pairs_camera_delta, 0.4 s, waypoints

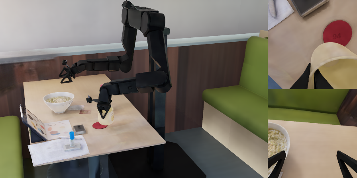R -509 -73 2244, -84 55 1, -30 -47 83, 99. L -176 158 1831, -12 93 36, 18 -34 93, 6. Base. Camera 879, 0 -94 -34

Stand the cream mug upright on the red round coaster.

L: position x=-13 y=-5 z=+17 rotation rx=-0.6 ry=-15.7 rz=-5.0 grip=-6 | base forward=+0 left=+0 turn_left=+0.0
